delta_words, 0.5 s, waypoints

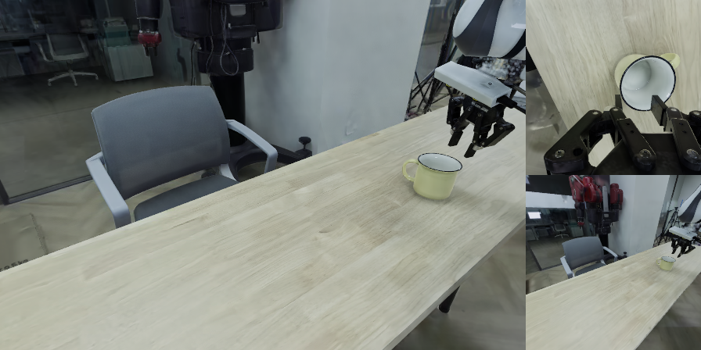R 436 307 636, -5 99 15, -33 -16 93, 43. Camera 448, -1 50 86, 100 2 0

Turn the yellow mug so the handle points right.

R left 2 down 80 near 3 tipaway 0 close 1
